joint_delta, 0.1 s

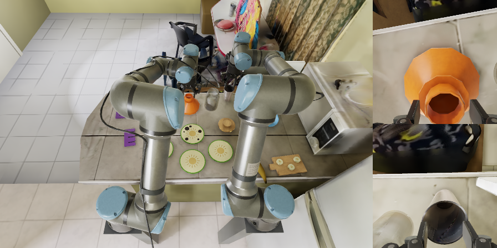R joints 84 -58 79 -110 -89 -6, 697 -234 130, 0 0 -100, 0 -100 0, 46. L joints -104 -124 -80 -67 91 -5, 640 13 100, 0 0 -100, -16 -99 0, 62. Camera -191 47 997, 57 -2 -82, -1 -100 1

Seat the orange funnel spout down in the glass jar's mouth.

R500500500500500500499 L500498497504500500501
